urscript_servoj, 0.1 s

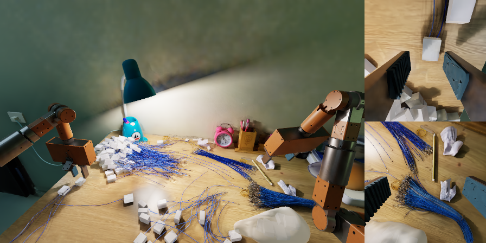R joints 157 -82 -83 -92 7 139 -15, 547 -347 158, 37 7 -93, 18 -98 -1, 88. L joints -149 -63 137 -79 -56 109 154, 586 421 48, 0 0 -100, 17 99 0, 39. Torso joints 0. Base. Camera 51 3 574, 88 0 -47, 0 -100 0
servoj([2.7459, -1.4329, -1.4512, -1.6067, 0.1268, 2.4210, -0.2561]) # right
rq_move(0) # right
servoj([-2.5974, -1.0968, 2.3901, -1.3869, -0.9838, 1.8964, 2.6846]) # left
rq_move(142) # left
set_torso([0.000])
set_base([0.000, 0.000, 0.0000])

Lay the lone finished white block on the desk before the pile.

servoj([-2.6073, -1.1064, 2.3953, -1.3902, -0.9828, 1.9010, 2.6211]) # left
rq_move(141) # left
set_base([0.000, 0.000, -0.0002])
